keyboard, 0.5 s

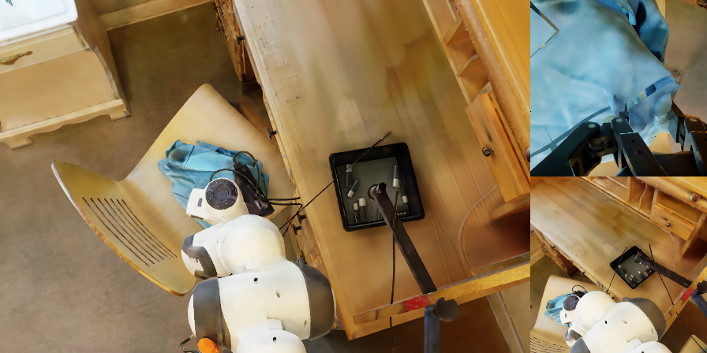R -96 1518 272, -2 100 1, 54 2 -84, 38. Camera 1265, 0 97 25, 100 0 0

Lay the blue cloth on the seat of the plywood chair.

> x38
